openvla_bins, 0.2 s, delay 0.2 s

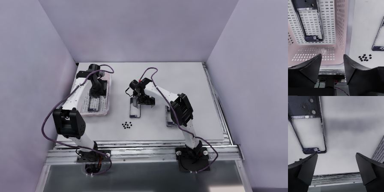R 4 69 993, 6 34 94, 100 -4 -5, 91. L -282 2 937, -1 25 97, 100 -2 2, 54. Camera 961, 1 -52 -85

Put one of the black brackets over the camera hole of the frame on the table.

171 138 123 128 130 130 255 163 153 115 128 141 150 84
